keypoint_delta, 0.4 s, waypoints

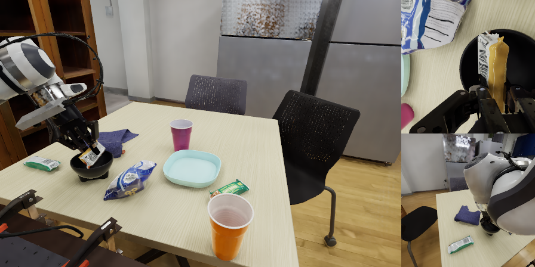R -321 353 574, 45 89 -6, -89 44 -5, 21. Camera 436, 2 43 90, 100 -4 0

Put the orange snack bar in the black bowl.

R499502497520490501478510498
